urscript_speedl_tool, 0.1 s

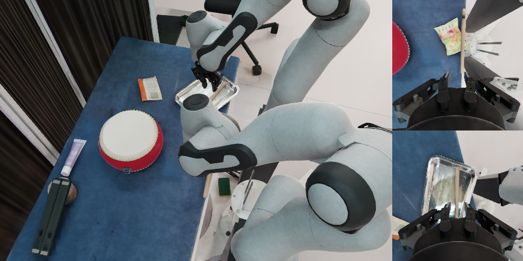R 56 1042 812, 16 98 -10, 82 -19 -54, 38. L 14 1008 437, 4 99 -14, 97 -7 -23, 38. Camera 1139, 0 86 50, 100 0 0

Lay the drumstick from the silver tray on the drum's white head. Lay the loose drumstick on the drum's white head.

speedl(in_tool([-0.001, 0.004, -0.005, 0.00, 0.00, -0.04]), a=5) # right
rq_move(142) # right
speedl(in_tool([0.056, 0.030, 0.048, -0.02, -0.02, 0.00]), a=5) # left
rq_move(140) # left
